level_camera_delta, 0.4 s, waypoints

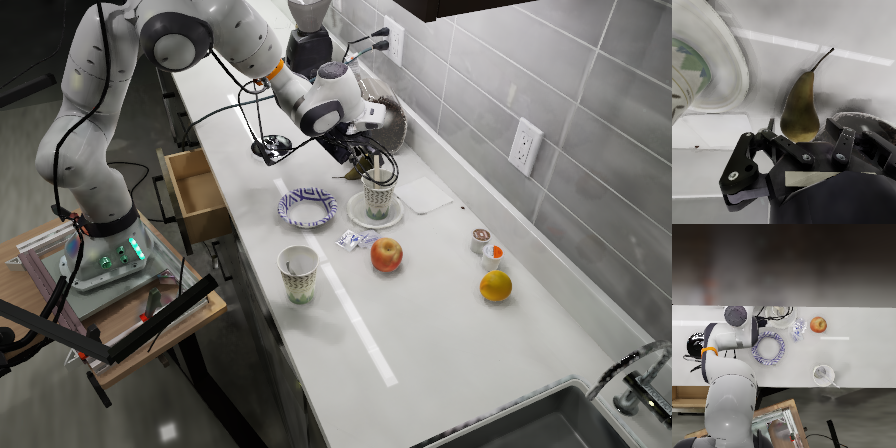R 95 842 1148, 30 93 22, -54 -2 84, 88. Camera 876, 0 68 73, 100 0 0

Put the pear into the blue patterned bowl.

R502504499498500499496
